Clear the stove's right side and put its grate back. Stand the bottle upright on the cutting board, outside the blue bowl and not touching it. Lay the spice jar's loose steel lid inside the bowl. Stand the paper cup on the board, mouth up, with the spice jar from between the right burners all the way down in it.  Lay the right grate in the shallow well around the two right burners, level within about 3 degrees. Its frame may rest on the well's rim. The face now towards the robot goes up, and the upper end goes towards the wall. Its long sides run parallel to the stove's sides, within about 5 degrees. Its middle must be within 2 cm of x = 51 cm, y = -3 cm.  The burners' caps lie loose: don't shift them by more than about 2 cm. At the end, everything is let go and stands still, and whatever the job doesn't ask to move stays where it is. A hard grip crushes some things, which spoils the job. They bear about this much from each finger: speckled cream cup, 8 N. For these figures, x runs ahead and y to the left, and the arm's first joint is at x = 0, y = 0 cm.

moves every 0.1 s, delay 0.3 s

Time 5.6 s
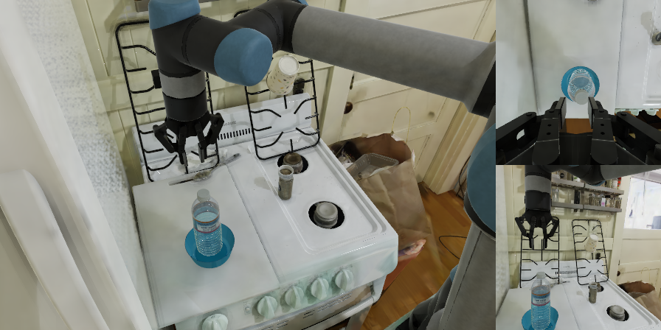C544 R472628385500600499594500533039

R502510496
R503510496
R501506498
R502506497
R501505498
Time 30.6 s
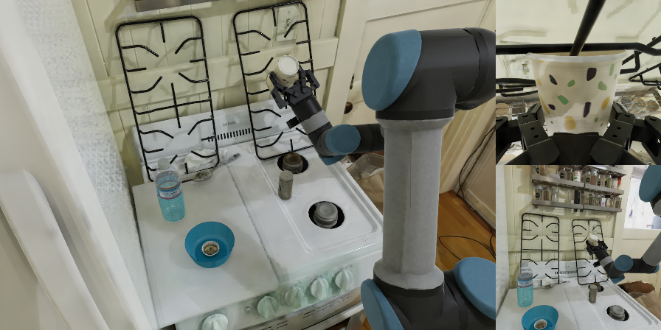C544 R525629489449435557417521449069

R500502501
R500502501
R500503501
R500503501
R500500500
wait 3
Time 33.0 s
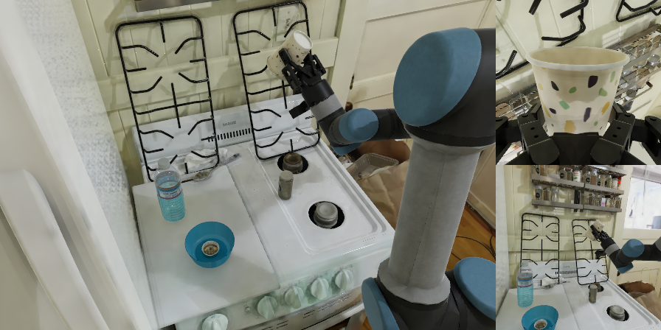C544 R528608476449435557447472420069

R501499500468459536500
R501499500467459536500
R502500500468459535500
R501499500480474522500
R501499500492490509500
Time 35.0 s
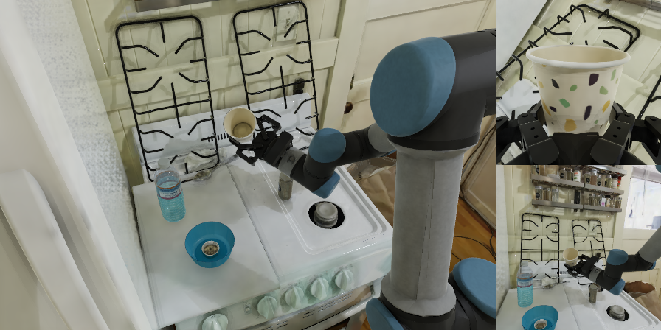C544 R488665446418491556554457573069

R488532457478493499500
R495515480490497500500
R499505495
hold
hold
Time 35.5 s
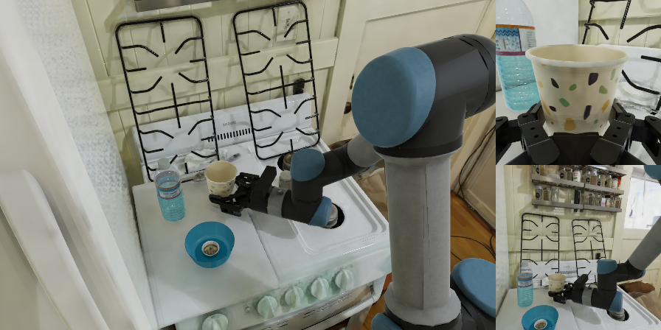C544 R478686421409515540540499592069

hold
hold
R500500499500500500516
R500500499500500500516
R500500500500500500515
hold
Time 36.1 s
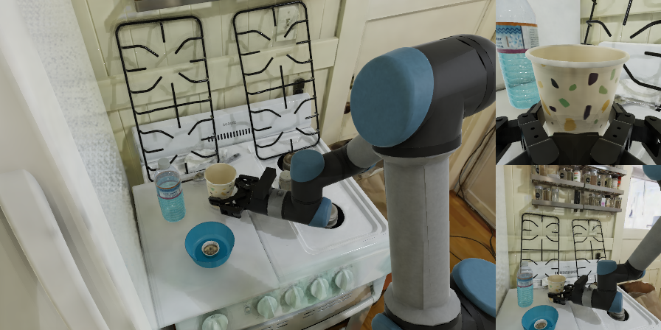C544 R478687421409515539540500592069

R508490496
R517480493
R524471490
R525470491
R527464489
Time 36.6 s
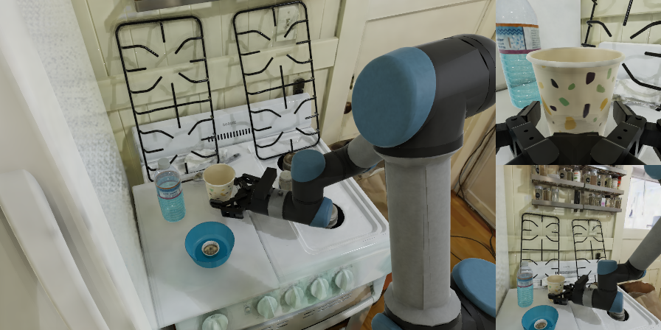C544 R480684419409515539540500592085

R529459489
R531453487
R531451487
R527457489
R522465492
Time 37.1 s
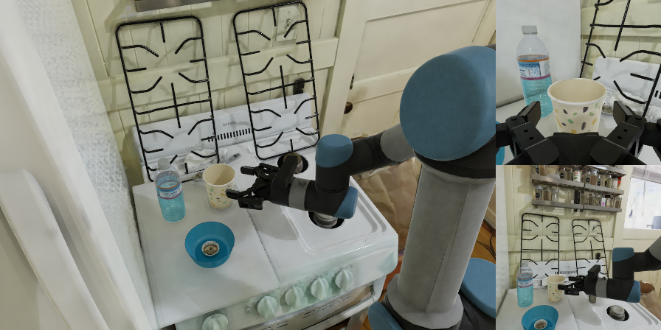C544 R492667414409515539540500592085

R512482496
R505492498
hold
hold
R500499499
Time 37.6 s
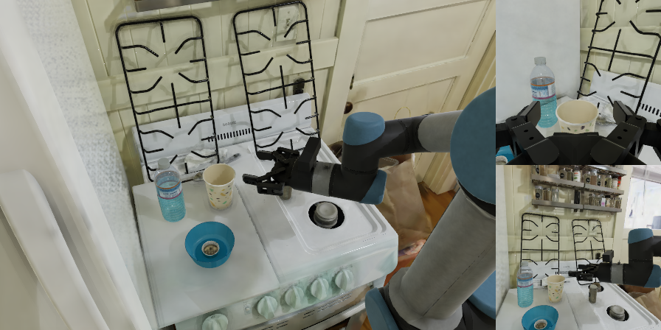C544 R500654411409515539540500592085

R497497497502498501500
R493492495503495502500
R488488491506491503500
R485484488507487504500
R482482484510484505500
R482480480511482506500
R482480476513480506500
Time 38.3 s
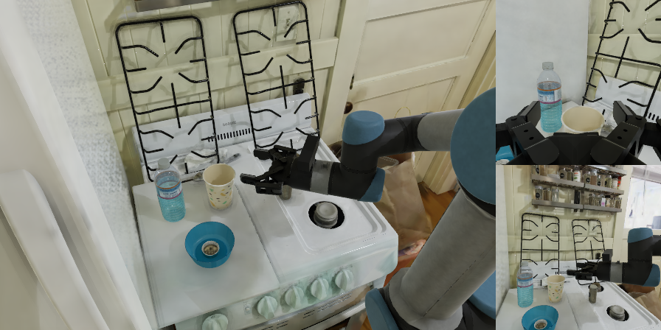C544 R497650408406509531531496595085

R484481472514477505500
R486485468516474504500
R490490465518473502500
R494496464519472501500
R500503465521471499500
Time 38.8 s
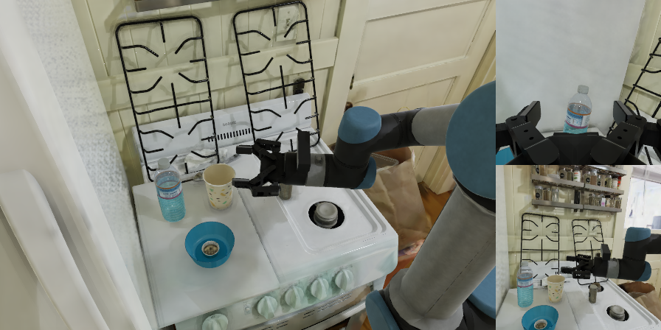C544 R490642396400498499500477597085

R505511467522470497500
R511519472524471495500
R515526479525471492500
R520533487526472490500
R523538496526474488500
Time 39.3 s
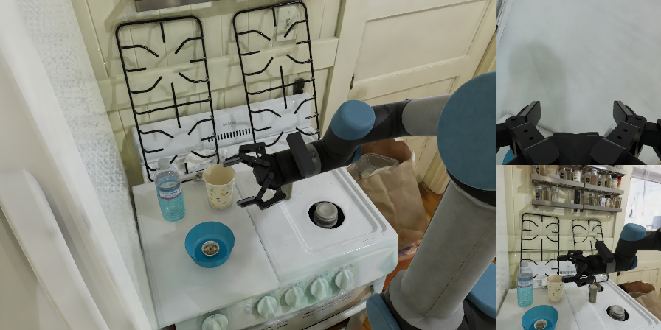C544 R490645381411508456458449575085

R527541507527476487500
R528542518528478485500
R529541529529480484500
R529538539529483483500
R529534547529485483500
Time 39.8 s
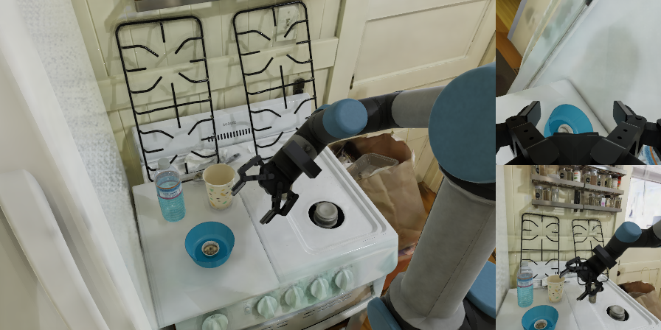C544 R501662379440547436425439526085

R528528553528487483500
R526522557527490484500
R524515559526492484500
R522509558525494485500
R520503556523496486500
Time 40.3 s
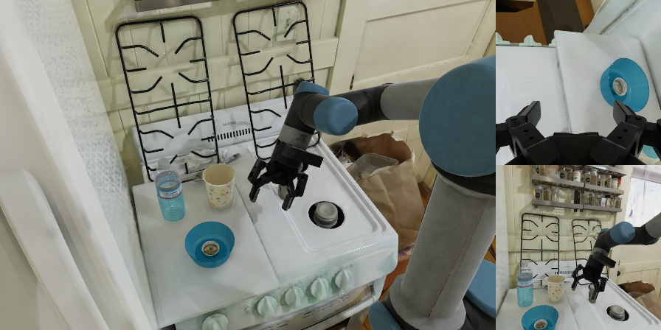C544 R515677400471584455410460483085

R517499552521498489500
R514495547518499490500
R512494540516499492500
R509493532513499493500
R506494524509500495500
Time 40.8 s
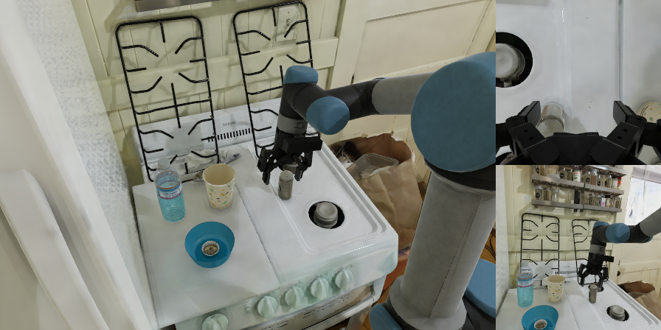C544 R524679424492599487406488468085

R503496514505500497500
R501498507
R500499502
hold
hold
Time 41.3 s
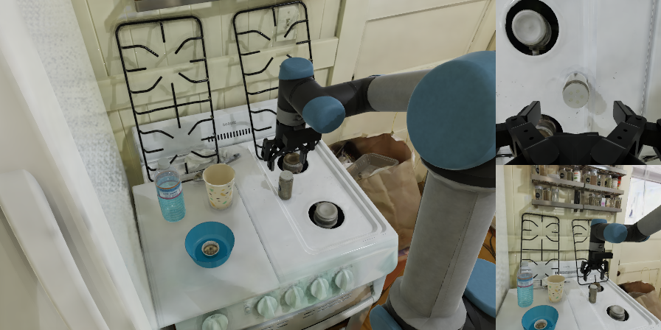C544 R527677434500600499406500467085

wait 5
R500509500
R501526498
R502533496
R502523496
R501509498
R501503499
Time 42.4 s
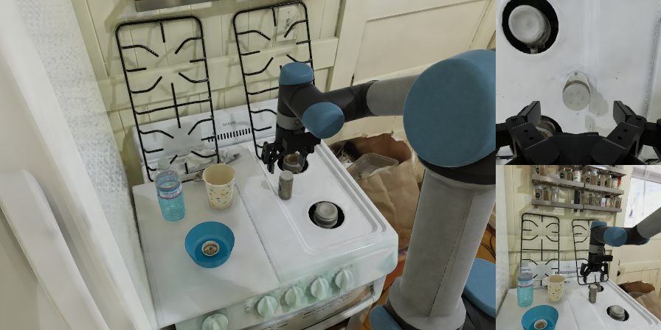C544 R527684433500600500406500467085

R501502499
R501502499
R501502498
R501502499
hold
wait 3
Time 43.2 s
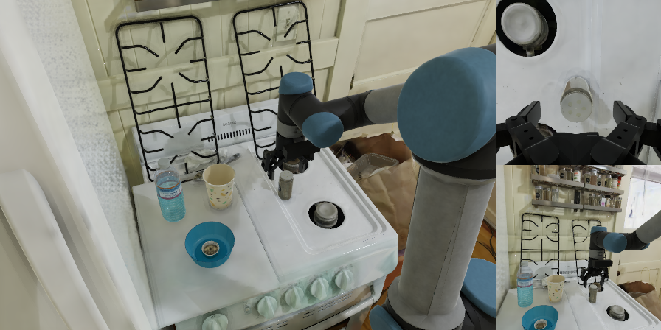C544 R528686433500600500406500467085

R500500500500500500460
R500500500500500500460
R500499500500500500460
R500499500500500500460
R500499500500500500460
R500499500500500500460
R500499500500500500461
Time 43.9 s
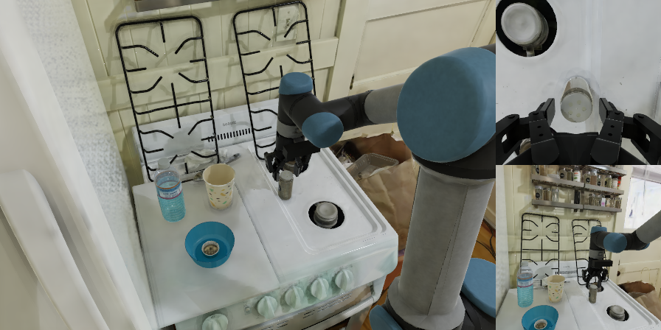C544 R528686433500600500406500467042

R500499500500500500461
R499489500500500500461
R497479500
R487467497
R477463494
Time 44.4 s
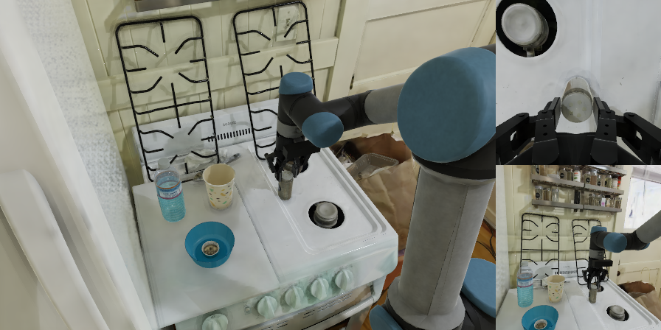C544 R528685433500600500406500467038

R468457491
R465455490
R463452489
R463453489
R463452489
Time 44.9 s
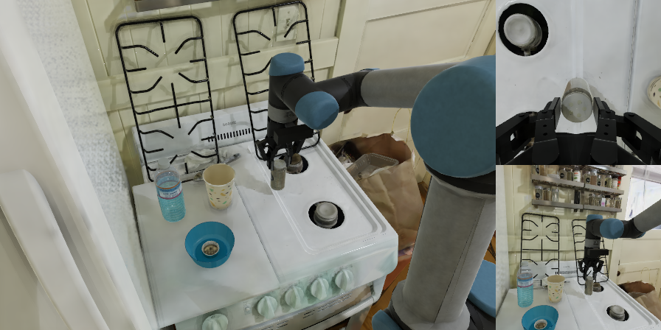C544 R518669430500600499406500467038

R463453489
R460456488
R458460487
R454465486
R454468485
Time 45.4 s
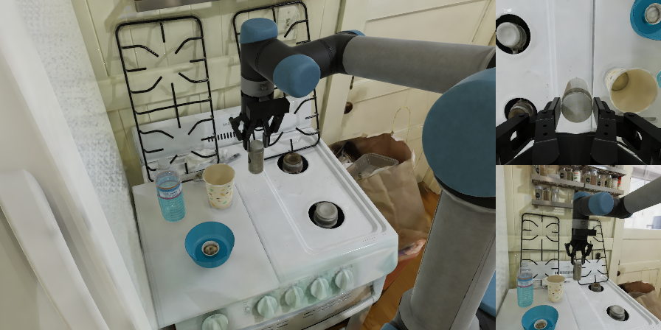C544 R502648425500600500406500467038

R460475487
R467480489
R481489494
R491495497
hold
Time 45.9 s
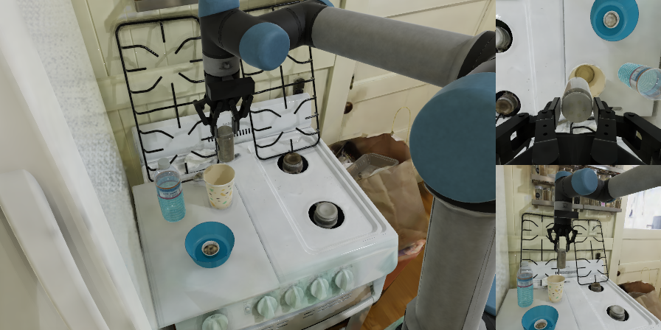C544 R484635420500600500406500467038

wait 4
R498511501
R496538504
R495571504
R497591501
R501587497
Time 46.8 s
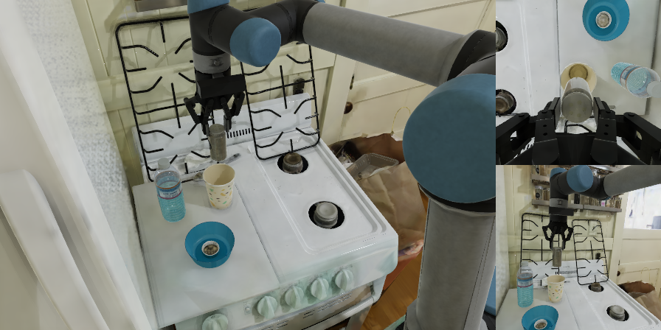C544 R481638419500600500406500467038

R503563495
R502531496
R501509498
R501502499
hold
